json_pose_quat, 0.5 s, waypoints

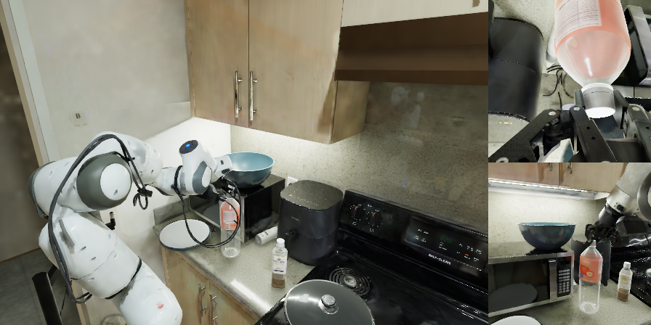R 519 194 344, 63 6 -77, -9 100 0, 32. Camera -232 -530 858, 71 61 -33, 65 -76 0
{"arm": {"position": [0.519, 0.194, 0.344], "rotation": [0.338, -0.042, 0.940, 0.016], "gripper": 0.032}}

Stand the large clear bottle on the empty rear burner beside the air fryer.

{"arm": {"position": [0.574, 0.077, 0.486], "rotation": [0.360, 0.003, 0.933, 0.013], "gripper": 0.000}}
